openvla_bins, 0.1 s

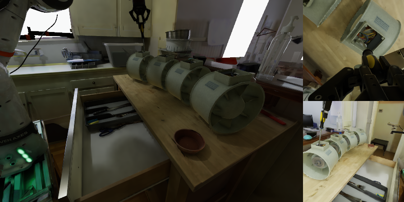R -66 -491 813, 7 76 65, -99 -1 12, 25. Camera 321, 3 -89 -45

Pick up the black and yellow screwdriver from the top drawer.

128 128 128 128 128 128 0
